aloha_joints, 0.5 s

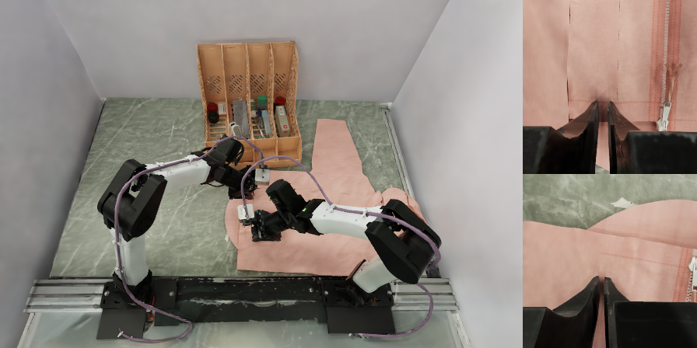R joints 47 87 36 -3 -36 -38, 157 -15 37, -10 75 -65, 99 12 -2, 5. L joints -35 111 69 -20 38 49, 298 -5 41, -4 -73 -68, -100 5 0, 7. Camera -169 -1 947, 52 -3 -86, -1 -100 3
[-0.611, 1.938, 1.199, -0.347, 0.656, 0.851, 0.08, 0.819, 1.518, 0.635, -0.054, -0.631, -0.659, 0.05]

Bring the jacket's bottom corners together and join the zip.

[-0.603, 1.926, 1.168, -0.322, 0.643, 0.839, 0.00, 0.819, 1.517, 0.633, -0.056, -0.624, -0.653, 0.00]
